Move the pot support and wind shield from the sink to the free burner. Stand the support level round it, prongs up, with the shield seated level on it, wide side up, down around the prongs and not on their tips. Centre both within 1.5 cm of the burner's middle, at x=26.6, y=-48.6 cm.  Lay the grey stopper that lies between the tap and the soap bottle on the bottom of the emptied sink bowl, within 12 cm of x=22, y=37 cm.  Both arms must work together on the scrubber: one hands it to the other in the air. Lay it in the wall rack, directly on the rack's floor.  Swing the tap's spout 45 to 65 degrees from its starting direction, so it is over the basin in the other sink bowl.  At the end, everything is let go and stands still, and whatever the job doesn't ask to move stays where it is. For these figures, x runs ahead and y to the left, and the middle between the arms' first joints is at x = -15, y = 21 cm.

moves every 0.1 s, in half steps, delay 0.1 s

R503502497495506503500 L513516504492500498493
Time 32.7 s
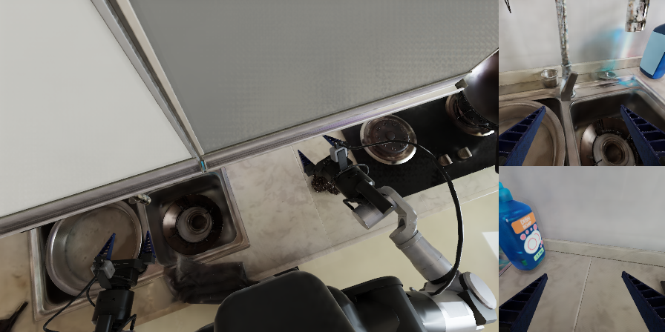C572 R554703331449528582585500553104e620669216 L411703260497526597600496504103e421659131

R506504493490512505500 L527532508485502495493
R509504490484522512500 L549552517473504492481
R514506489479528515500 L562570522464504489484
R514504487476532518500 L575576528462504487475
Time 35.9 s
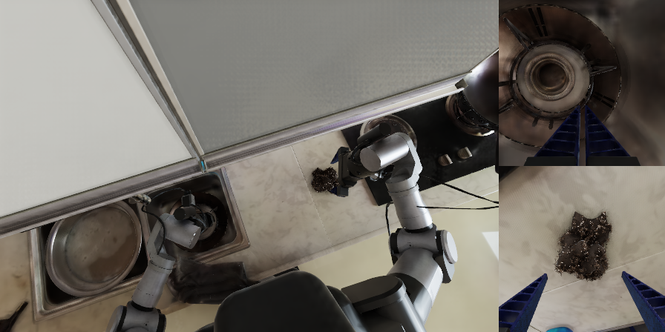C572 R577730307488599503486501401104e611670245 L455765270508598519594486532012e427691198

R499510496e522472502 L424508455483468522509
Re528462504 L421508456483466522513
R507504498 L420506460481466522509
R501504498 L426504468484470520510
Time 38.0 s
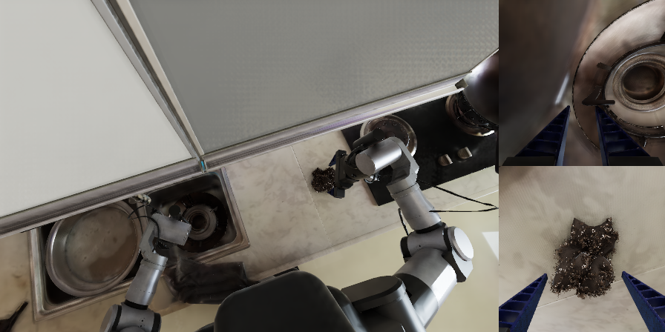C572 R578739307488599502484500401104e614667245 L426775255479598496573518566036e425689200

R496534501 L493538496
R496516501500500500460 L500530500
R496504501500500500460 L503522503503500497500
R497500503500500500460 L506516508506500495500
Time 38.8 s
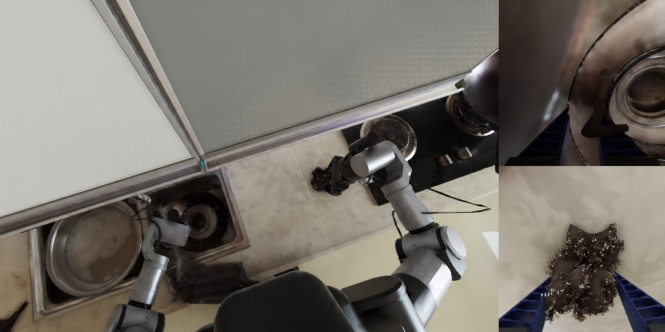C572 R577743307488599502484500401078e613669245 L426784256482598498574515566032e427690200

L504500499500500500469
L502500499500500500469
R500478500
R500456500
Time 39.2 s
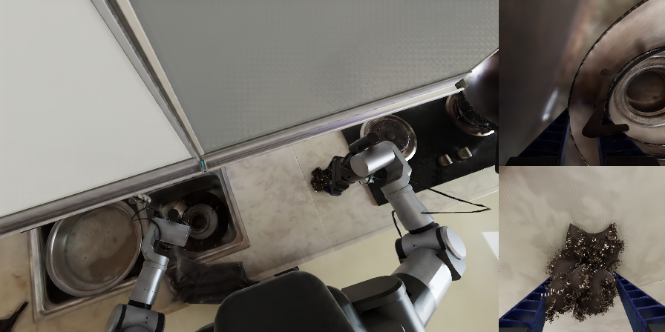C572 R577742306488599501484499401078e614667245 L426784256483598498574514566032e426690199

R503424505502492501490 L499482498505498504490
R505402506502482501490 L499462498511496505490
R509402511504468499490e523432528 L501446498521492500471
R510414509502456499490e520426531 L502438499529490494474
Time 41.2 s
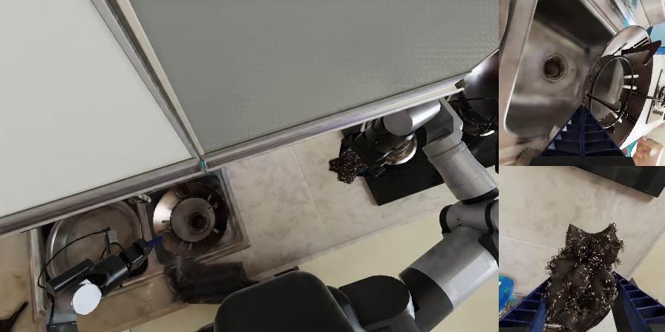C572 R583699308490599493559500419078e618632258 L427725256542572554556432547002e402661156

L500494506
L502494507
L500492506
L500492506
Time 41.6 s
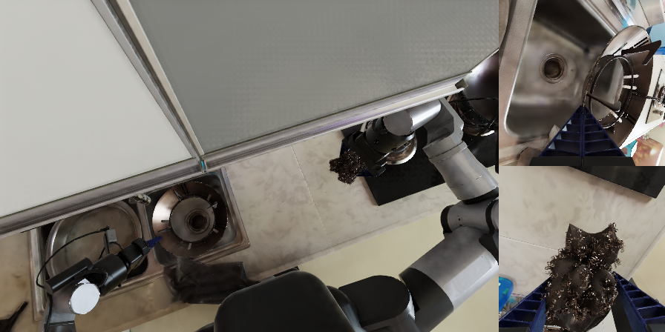C572 R583699308490599493558500419077e618631258 L427726256542572554556432547002e401660156

L500494506
L501496504
hold
hold
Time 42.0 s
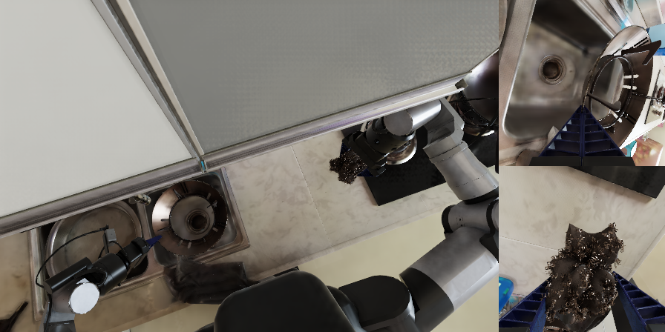C572 R583699308490599493558500419077e618631258 L427725257542572555556431547002e401660157

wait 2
L521498506
L542498512500502500499
L579498515
L601498517500506500499
Re501482498 L625494522501508498499
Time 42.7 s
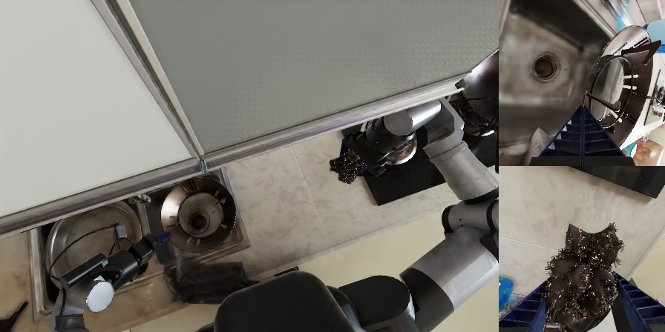C572 R583699308490599493558500419077e618630258 L441725260543573554556432547002e401664161

Re501480498 L629494530498508499499
L635494531498508499499
L632496533501508498499
L631496536501508498499
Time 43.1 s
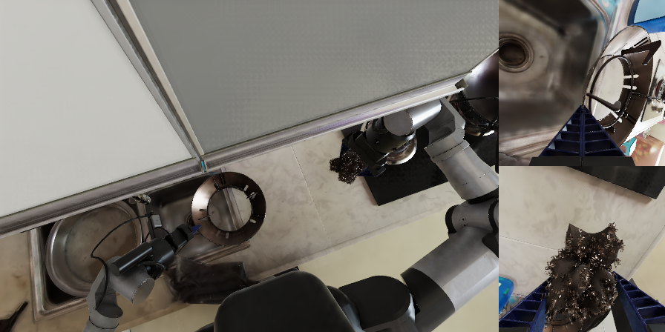C572 R583699308490599493559500419077e618629258 L466724267545573551557432546002e406675174

L628498540500506500499
L618500560500506500499
L608504573500506500499
L578506596500504500499
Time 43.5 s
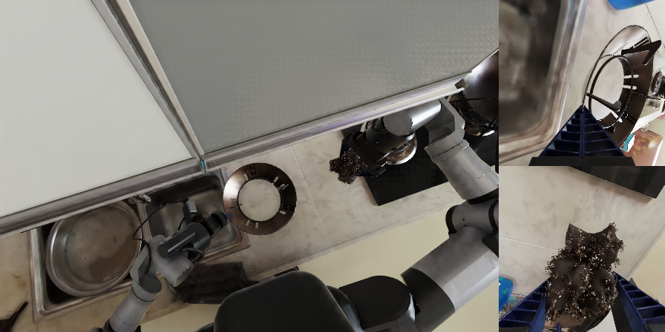C572 R583699308490599493558500419077e618628258 L491724279547573550559432544002e419686193

Re500484500 L561508605
Re500484500 L554514587499502502499
L562516558
L542532529
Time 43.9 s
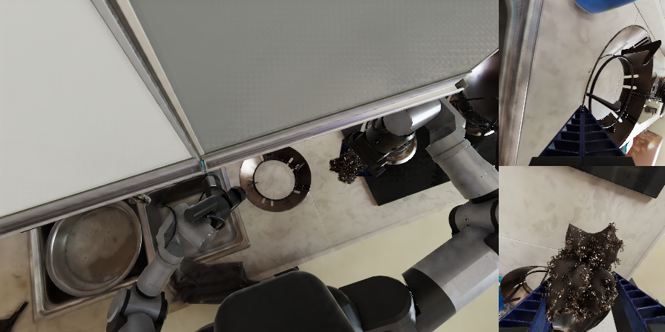C572 R583699308490599493558500419077e618627258 L504726296548573548560433544002e430688210

L519544514
L503544505
L502532499
L502514501
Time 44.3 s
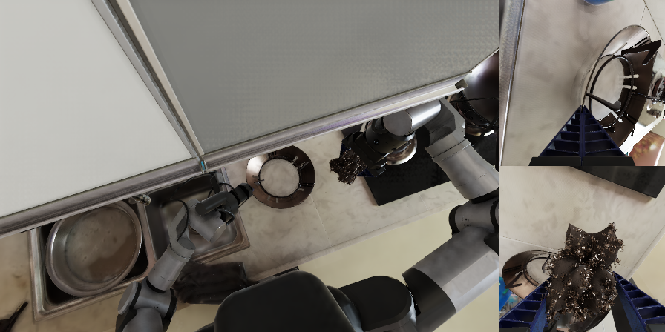C572 R583699308490599493558500419077e618627258 L506733298548573548560432544002e434689212

L502506501e497496503
L502502501500502500527
L500502500500502500527
L498504499499500502518
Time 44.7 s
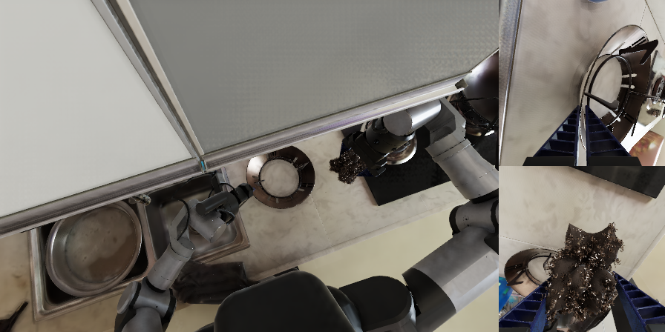C572 R583699308490599493558500419077e618626258 L507733298549573548559432543025e434688212

L496506499
L499506498
L500500500
L500500500
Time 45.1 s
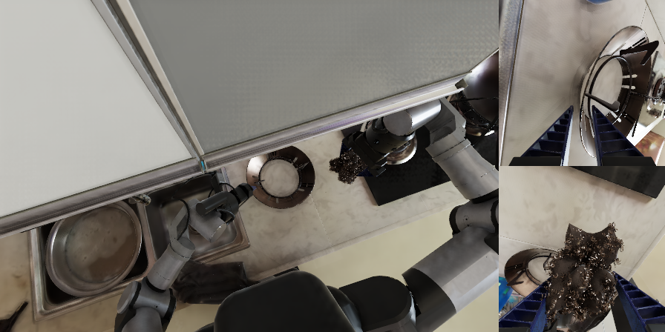C572 R583699308490599493558500419077e618626258 L506734298548573548560433543027e434688212

hold
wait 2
L491484489
L481468480
L472448473506504502500
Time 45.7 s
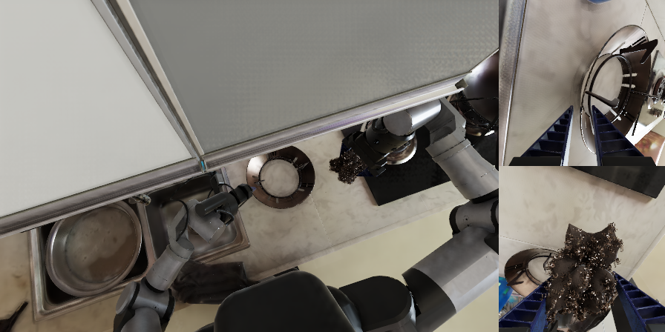C572 R583699308490599493558500419077e618626258 L504731296548574548560433544027e431687211

L469436470509508505500
L474442476520518510512
L478454483531526515512
L484466485532528518516
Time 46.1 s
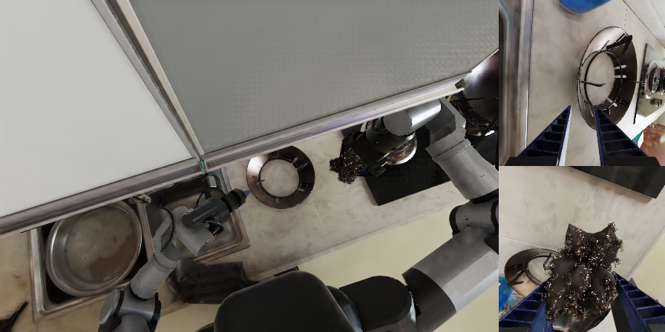C572 R583699308490599493558500419077e618627258 L498720291549570552569433526038e423684208

L487470486532530520511
R478504498 L489472488534530520515
R456508493 L487472488534530518510
R420514489500494500490 L487472486532530518514
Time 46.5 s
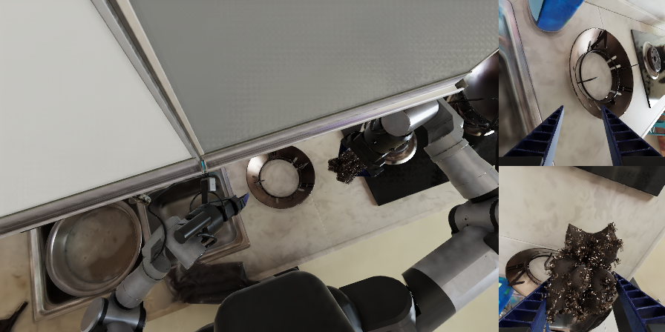C572 R579700308490599493558500418077e617628260 L496713289551564558581442493057e415680204

R398518487500492500490 L487474486532528520510
R378520483499490502490e458530544 L489472486532530520514
R374520482500492500490e448530549 L489472488532530518510
R372520483500492500490 L487472488532528518514e469472478
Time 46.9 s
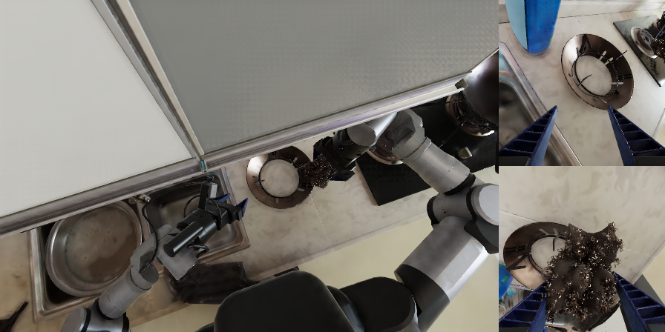C572 R555704305490599493561500420077e609634267 L493707287555557561583460462075e407674200

R370520481500490500490 L487474486532528520510
R372520481500492500490 L487472488532530518514
R372520481500492500490 L487472488532530518510
R377520485500492500490 L489476488528526517512
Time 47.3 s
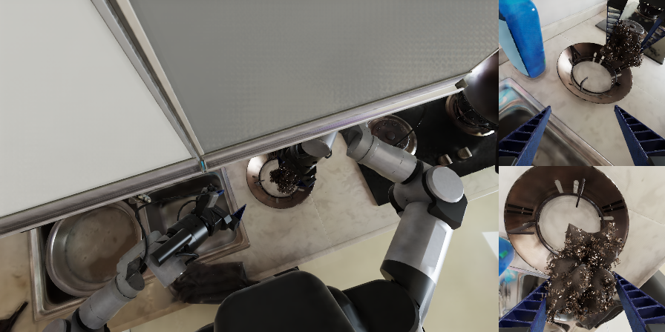C572 R528708302490599492565500424076e593642277 L490702285561550561576484437092e401666197

R379518485500494500490 L493480488525522516508
R401516488498496499490 L494486492517516511507
R422512490498496499490e430496517 L495490494510512507500
R463508498e466490509 L499494498505506504500
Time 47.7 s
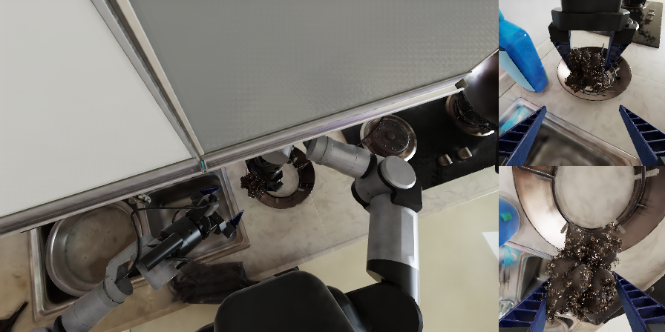C572 R507712299490599491568500426076e577645282 L489698283565547560568499427102e397660195

R490502499
hold
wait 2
L514510510
L527520522
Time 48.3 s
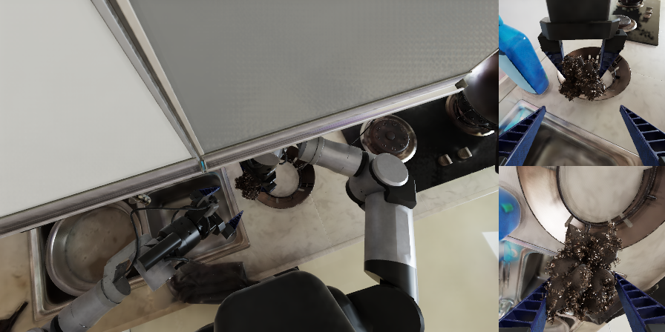C572 R505712299491599491568500427076e574644283 L490699284565547560567500426102e398661197

L533526530
L534528535498498499500
L534528535
L534526535
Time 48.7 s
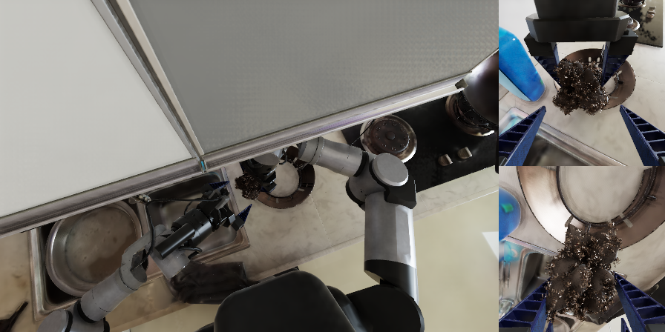C572 R505712299491599491568500426076e574644283 L497704290565547560568499427102e404668203

L528524531
L526522526
L513514514500500500460
L503506505500500500460
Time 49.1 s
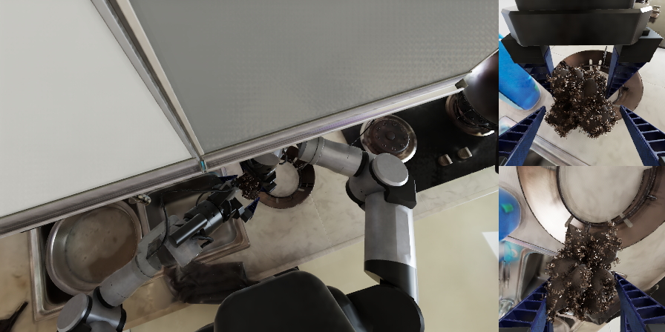C572 R505712299491599491568500426076e574644283 L502708295565547560568499426089e409672208

L498502501500500500461
L500502500500500500480
L500500500500500500488
L500500500500500500488
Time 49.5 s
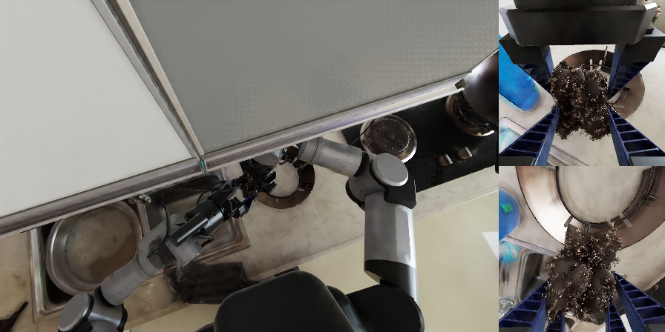C572 R505712299491599491568500426076e574644283 L502708296565547560568500426062e409672209

L500500500500500500488
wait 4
R500500500500500500528
R500500500500500500528
R500500500500500500522 L500500500500500500490
hold
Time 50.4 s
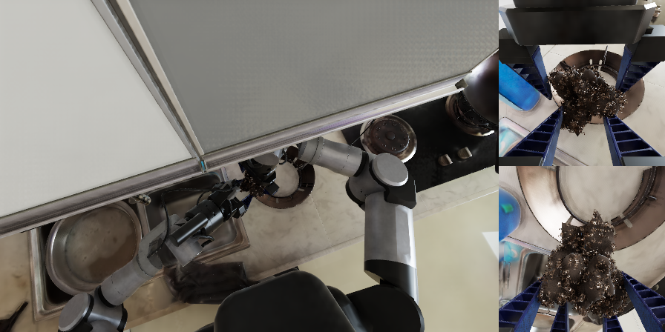C572 R505712299491599491568500426102e574644283 L502708296565547560568500426051e409672209

hold
hold
hold
hold
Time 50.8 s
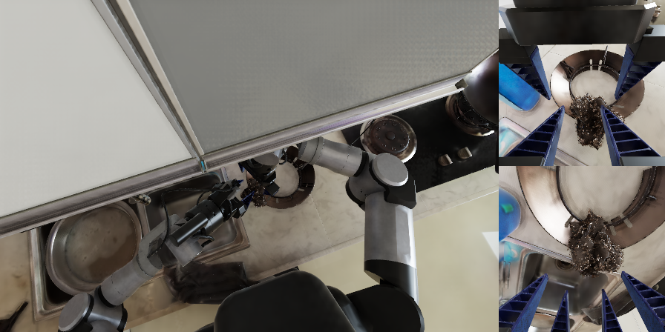C572 R505712299491599491568500426102e574644283 L502708296565547560568500426051e409672209

hold
hold
L485486487503500497518
L471472473506500493518
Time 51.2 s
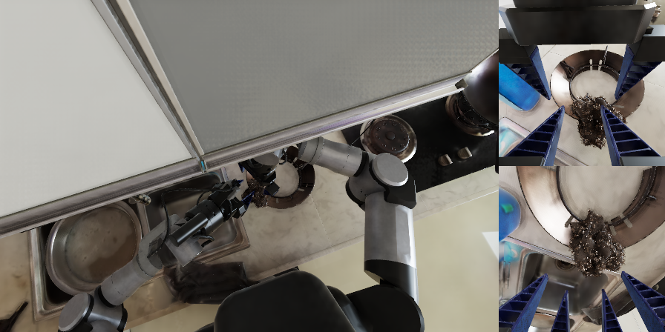C572 R505712299491599491568500426102e574644283 L501707295566546560568500426058e407671206

R504502501499494504500 L457464462509500490534
R508504502498488508500 L454458457512500489526
R514508508495482515500 L464468466509500492524
R518510509496474520500 L478478477506500495512
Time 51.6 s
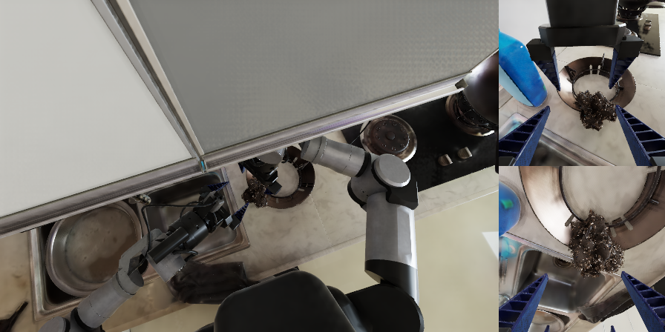C572 R506712299485598488575503434102e577645282 L493700287568537563568500426097e400666197

R526512512496470522500 L489488488503500497506
R524512509493468525500 L497496495
R526512512493470525500
R526514512493470525500
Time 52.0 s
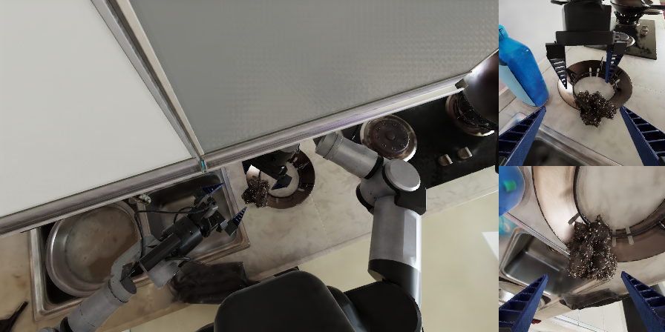C572 R511714301472594479588516455102e581648280 L491698286569535564568500427103e398663193

R519522508494474521500
R510532501494478515500
R495542490496488507500
R486552485
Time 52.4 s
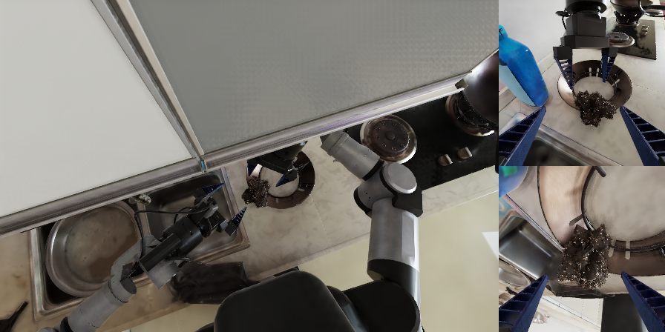C572 R513720301465589471592525469102e581652279 L491698286569535564568500426103e398663193

R484550483
R488542484
R489536486
R489534486
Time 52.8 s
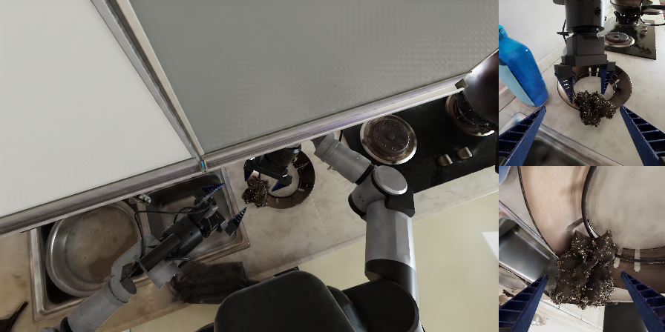C572 R509729298465589471591525469102e579656278 L491698286569535563568500426103e398663193

R496522493500500500460
R501508498500500500460
R502504501500500500460
R502502501500500500468
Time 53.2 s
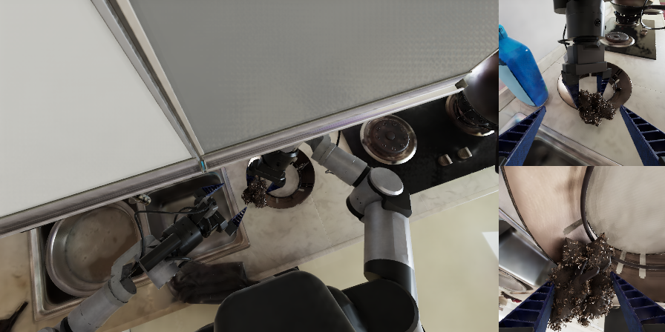C572 R509731298465589471591525469069e578658277 L491698286569535563568500426103e398663193

R500502500500500500472
R500502500500500500472
R501502498500500500472
R499494498
R498486499
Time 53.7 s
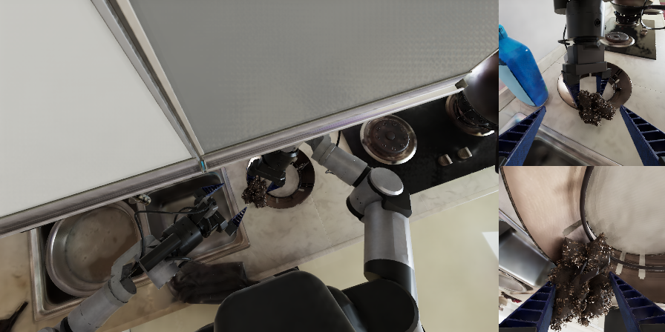C572 R509731297465589471591525468068e578658277 L491698286569535563568500426103e398663193

R498480499
R496476501
R494476500
R494476500
